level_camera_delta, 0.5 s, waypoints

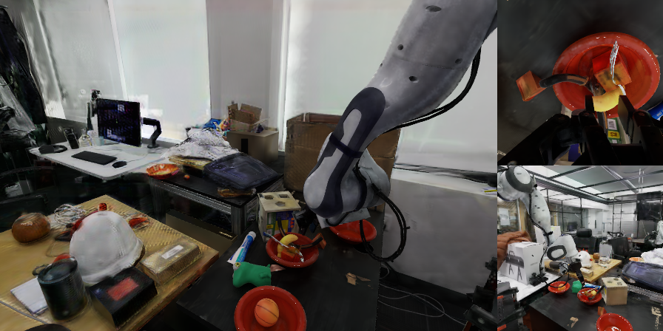R 187 447 630, -9 95 29, -95 1 -32, 30. Camera 604, 0 35 94, 100 -1 0

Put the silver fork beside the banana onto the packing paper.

R480495496501502501501
